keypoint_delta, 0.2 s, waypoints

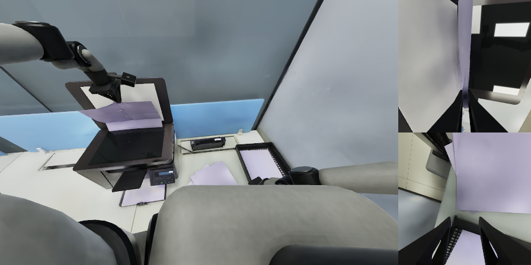R 238 552 128, -16 98 -9, -45 1 89, 42. L -344 247 429, -3 97 24, 13 24 -96, 8. Base. Camera 692, 0 72 69, 100 0 0

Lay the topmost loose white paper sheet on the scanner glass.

R473506482501500494491499499 L503515479500499497502504482 B500500500
